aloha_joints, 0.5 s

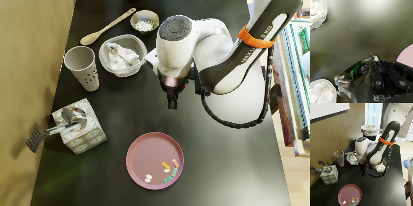R joints 18 30 -1 -126 2 155 13, 511 161 79, -4 0 -100, -4 100 0, 11. Camera 537 537 817, 4 -45 -89, -100 -8 0
[0.320, 0.531, -0.019, -2.207, 0.029, 2.710, 0.226, 0.12]

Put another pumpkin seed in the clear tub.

[0.207, 0.341, -0.009, -2.451, -0.003, 2.793, 0.001, 0.00]
